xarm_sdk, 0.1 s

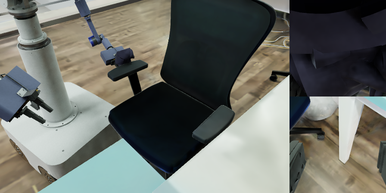R 374 -299 875, 63 34 -70, 48 -88 1, 41. L 98 342 608, 89 -36 -29, -38 -93 0, 34. Camera 906 -510 1353, -46 62 -64, 80 60 0
right.set_servo_cartesian([374.3, -298.6, 874.7, 179.5, -45.4, 28.8])
right.set_gripper_position(421)
left.set_servo_cartesian([97.7, 342.4, 608.4, 179.9, -73.1, -22.0])
left.set_gripper_position(351)

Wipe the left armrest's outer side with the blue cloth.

right.set_servo_cartesian([374.5, -298.8, 874.5, 179.5, -45.4, 28.9])
right.set_gripper_position(426)
left.set_servo_cartesian([96.9, 338.0, 608.1, 180.8, -73.3, -23.0])
left.set_gripper_position(250)
